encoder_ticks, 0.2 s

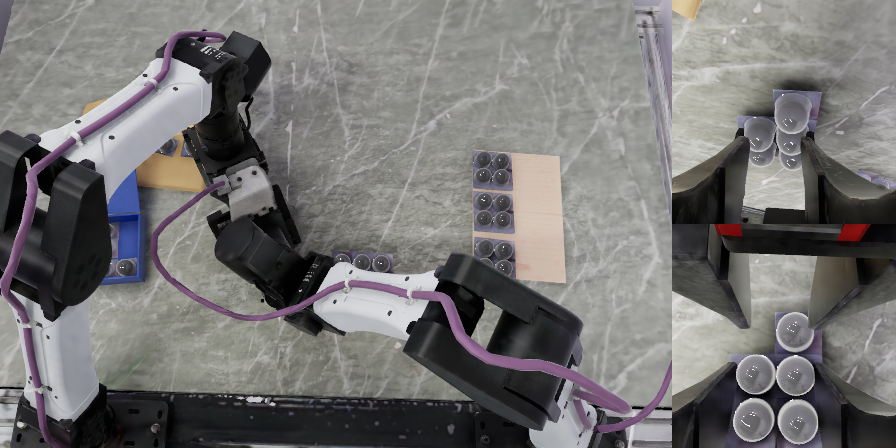R joints 64 121 65 19 29 19, 291 116 32, 75 41 -51, 48 -88 1, 50. L joints -24 123 95 -67 -2 -53, 328 132 56, -5 5 -100, 48 -88 -6, 33. Camera 15 -10 833, 33 0 -94, 3 -100 1
2774,3421,2786,2269,2383,2264,50,1776,3443,3131,1286,2026,1444,33

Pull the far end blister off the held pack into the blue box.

2774,3421,2786,2269,2383,2264,45,1769,3421,3119,1307,2042,1428,33
